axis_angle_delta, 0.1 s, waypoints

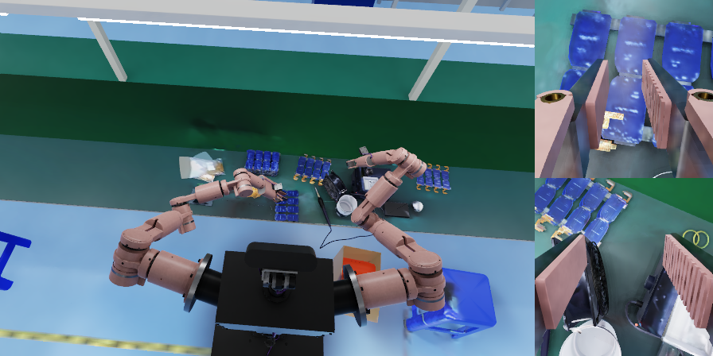R 551 -313 237, 46 20 -87, 41 -91 1, 48. L 450 -24 54, 14 -55 -82, -98 -20 -3, 21. Camera -184 21 1362, 49 3 -87, 7 -100 1

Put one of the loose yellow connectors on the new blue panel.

right position: 0.0 0.0 0.0; rotation: 0.01 0.66 0.75 0.4; gripper: 4.9
left position: 0.5 2.5 -0.7; rotation: 0.01 0.21 -0.98 6.5; gripper: 3.6
